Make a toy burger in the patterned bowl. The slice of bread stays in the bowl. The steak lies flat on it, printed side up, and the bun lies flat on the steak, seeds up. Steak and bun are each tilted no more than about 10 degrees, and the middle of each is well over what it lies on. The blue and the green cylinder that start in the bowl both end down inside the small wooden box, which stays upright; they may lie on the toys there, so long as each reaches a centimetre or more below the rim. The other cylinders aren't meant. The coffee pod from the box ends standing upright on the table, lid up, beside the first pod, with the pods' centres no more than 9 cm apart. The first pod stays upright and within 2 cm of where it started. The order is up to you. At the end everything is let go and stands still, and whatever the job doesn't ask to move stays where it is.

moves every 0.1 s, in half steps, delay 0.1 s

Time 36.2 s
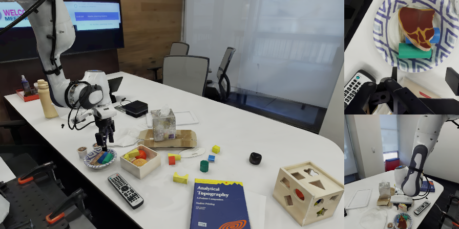C525 R425638453502600498514502599070e399478398

R480518496504496504500
R480512500506496504500
R480506502506496504500
R478502504504496502500
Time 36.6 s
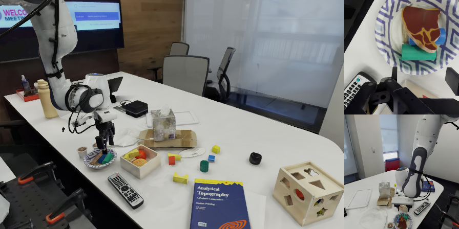C525 R425641452501600498513502599070e400479399

R478498504
R478496504
R478496504
R480498502
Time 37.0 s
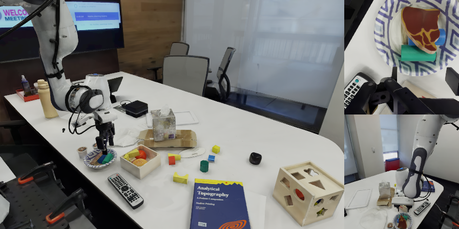C525 R425641452501600499513501599070e400480399

R486498498
R492498494
R498498492
R500496494
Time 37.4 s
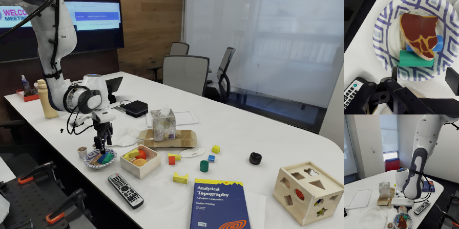C525 R423641453500600500512500599070e400480399

R500496496
R502494498
R502494500
R502494500
R502494500
R502494500
R500496498
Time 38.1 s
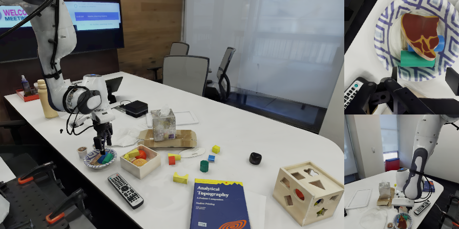C525 R423641453500600500512500599070e400480399

hold
hold
hold
hold
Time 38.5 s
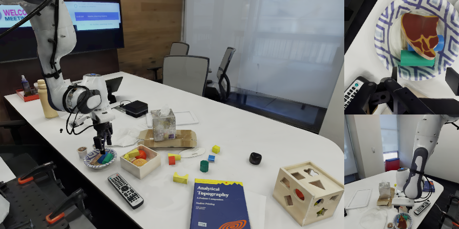C525 R423641452500600500512500599070e400480399

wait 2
R498516504
R496532506
R496548506500502500500
R496560508
R498566512
R498566516
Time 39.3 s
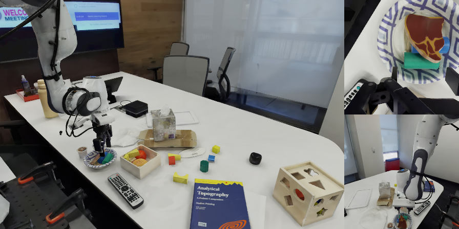C525 R422644451500600499512501599070e401481400

R500558518
R500550518
R500540518
R500532516
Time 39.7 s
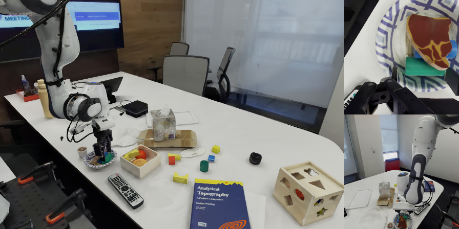C525 R422649451500600499511501599070e401485403

R500526516
R500522516
R500520516502502500460
R500520516502502500460
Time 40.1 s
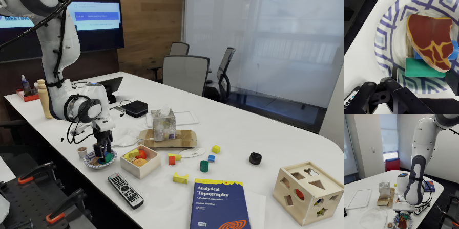C525 R422650451500600499511501599068e402486403

R500520514502502500460
R500516508502504500460
R498514502500504502460
R496518500500502502462
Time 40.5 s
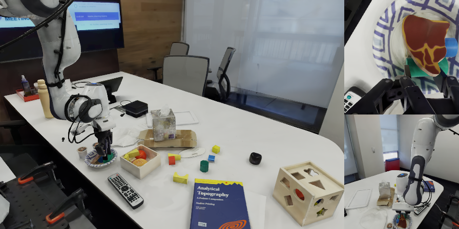C525 R422650453501600500511500599033e402487404

R494518498500502502472
R492518492498502502481
R490518486496502502491
R490516484
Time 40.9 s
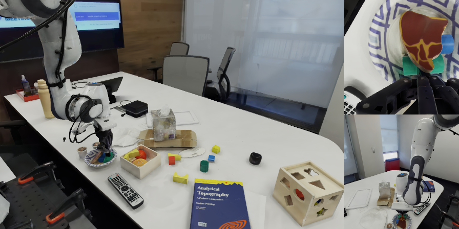C525 R423650454501600502512498599000e402487404

R490516486
R492516486
R492516486
R492516486
R492514486
R492514486
R492506480
R490498474
R494482470
R498466464
R510444460
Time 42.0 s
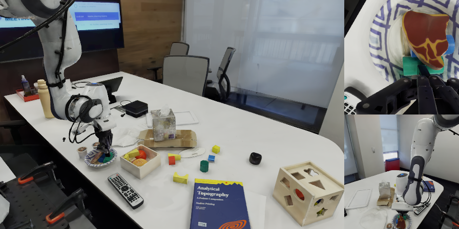C525 R423650454501600502512498599000e402487403

R522420462
R522378472
R516342480
R506360484
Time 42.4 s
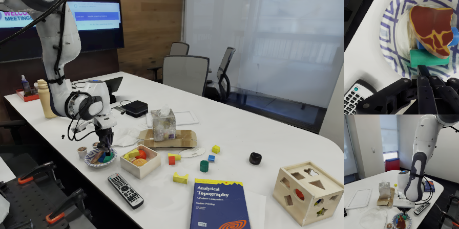C525 R425644451500600501514499599000e403482400

R526380482496486496500
R552406478494476490500
R576422478492468486500
R592440480490466484500
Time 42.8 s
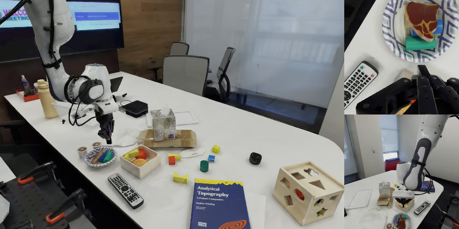C525 R429630451502600500510499600000e401472392

R598452486490464484500
R600460494490464484500
R578466498492472488500
R580476500492472488500
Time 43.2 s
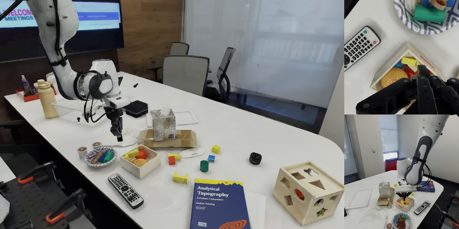C525 R442626450509600498495502600000e402471390

R588486500492470486500
R602494500490466484500
R586496500492472486500
R586508504492472486500
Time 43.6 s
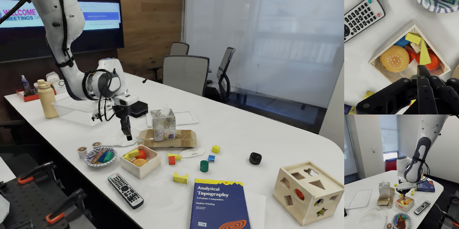C525 R453625449515599497483506598000e404472391

R586514506492470486500
R586520510492468486500
R582518510494472486500
R562524510498478488500
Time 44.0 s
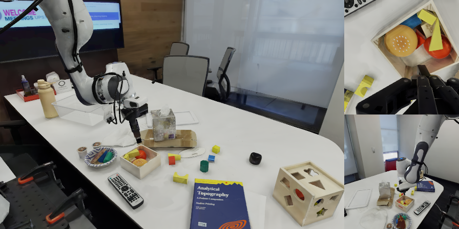C525 R463629449520598495472511595000e407477394

R544524510498482490500
R530522510500486492500
R524516510500488494500
R524510510500488494500
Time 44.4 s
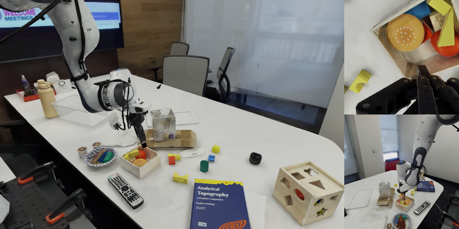C525 R468635449522597495467512594000e409482397

R524504510500490494500
R524502510500490494500
R522502508500490494500
R522502508500490494500
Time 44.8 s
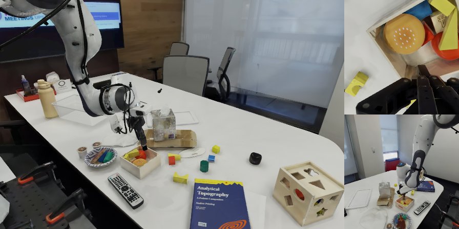C525 R468638449523597495466513593000e410485399

R522496506500490494500
R522490508500492494500
R520484508500492494500
R520482508500492494500
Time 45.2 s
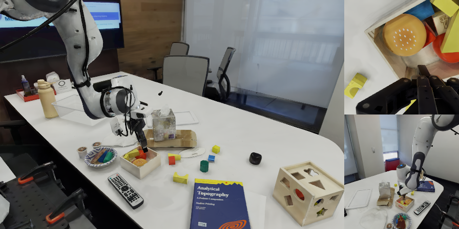C525 R468640449523597495465513593000e410487400

R518480508500492494500
R518480506500492494500
R514482504500494496500
R506486502
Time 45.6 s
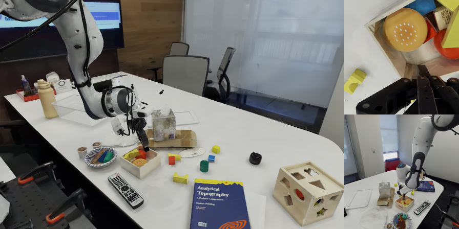C525 R470640450525597496463514592000e410487400

R500490502
R498492500
R496492498
R498494498
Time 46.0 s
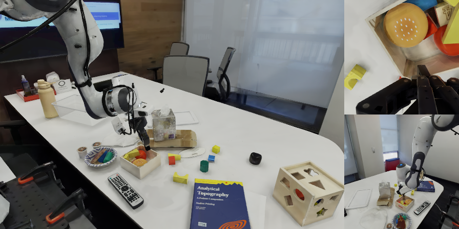C525 R471639450526597496462514592000e410487400

R498494496
R496496494
R496498494
R496500492
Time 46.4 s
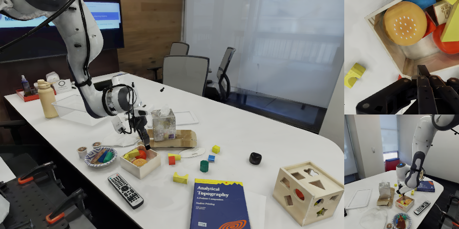C525 R471638451526597496462514592000e410486400

R496500494
R498500496
hold
hold
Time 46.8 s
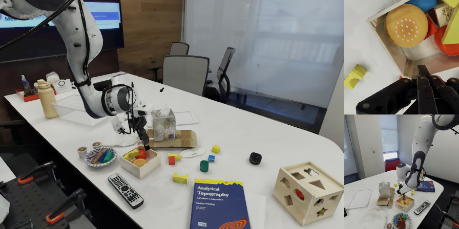C525 R471638450526597496462514592000e410486400

hold
R468480502502512506540
R438460504504524510540
R408458508506532514540
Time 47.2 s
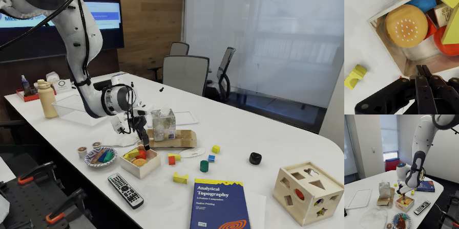C525 R470637450525597496463513592008e409485399

R392460510508536516540
R394470506506534516540
R394482502506536516540
R396490502506538516534
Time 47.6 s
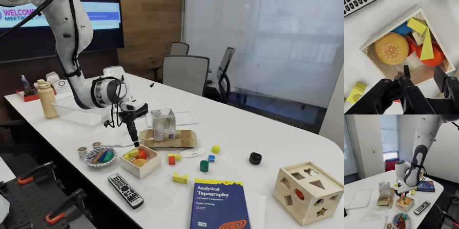C525 R456632452518598496475508596044e406479396

R402494502506536516525
R400496504506536516516
R400496506506536516507
R404498506504536514500
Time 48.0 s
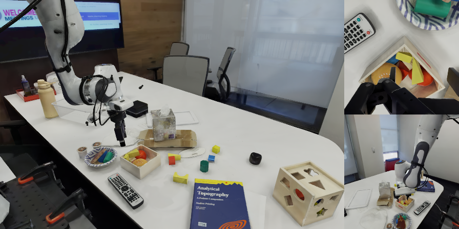C525 R442631453511599497488504599074e403475394

R404502508504536514500
R410508508504536514500
R420510508506534512500
R436510508506528510500
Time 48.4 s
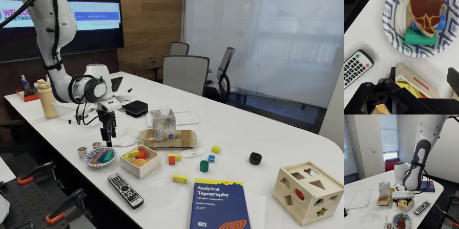C525 R428632453504600498501502600074e400474394

R460518508506522506500
R478526508504516504500
R490530510504514502500
R496534512504512502500
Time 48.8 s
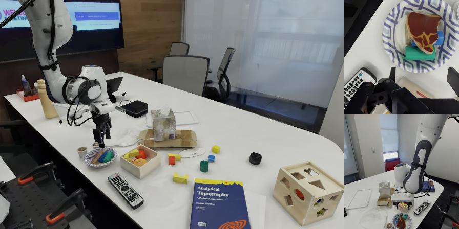C525 R422633453501600498507502600074e399474394

R496538514504512502500
R496540516504512502500
R498540518504512502500
R498540520504512502500
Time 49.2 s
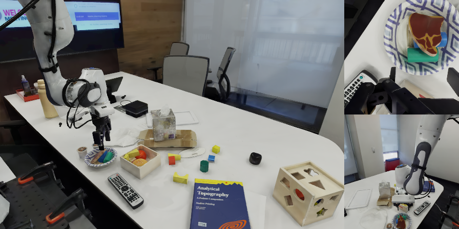C525 R422636452501600498508502600074e400475395

R498536522504510502500
R500530524504510500500
R500526524506510500500
R500522524506510500500
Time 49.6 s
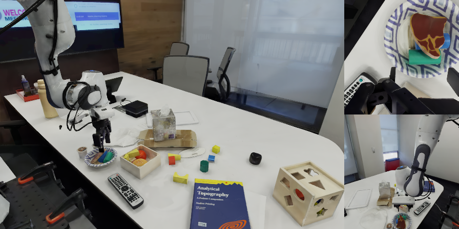C525 R422638451500600498508502600074e400477397

R500520522504510502500
R498520520504510502500
R498518518502508502500
R500514514502506500500
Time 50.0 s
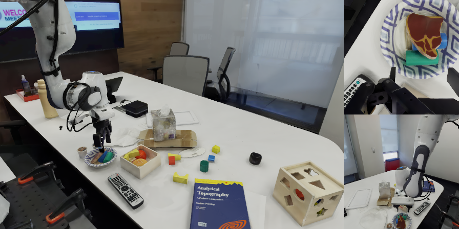C525 R422639453500600499510501599074e400478398

R502508508
R502502504
hold
R500496498
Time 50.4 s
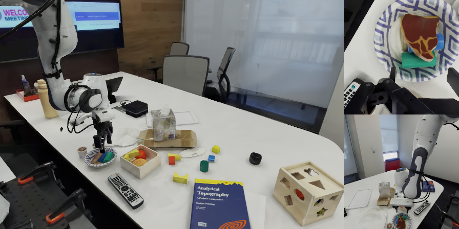C525 R422641455500600500513500599074e401480399

R500496498
R498496496
R498496496
R498496496
R498496496
R500496496
R500496496
R500496496
R500496496
R500512498500492500500
R500526500500482500500
R502526502500482500500
R502538502500484500500
R502544504500488500500
